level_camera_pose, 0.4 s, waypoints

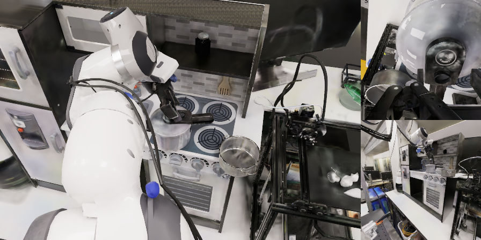R -9 649 647, 41 91 3, -10 1 99, 63. Camera 1294, 0 73 69, 100 0 0
R498662412541591503490501599063

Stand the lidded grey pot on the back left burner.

R485658410558581506490501599070
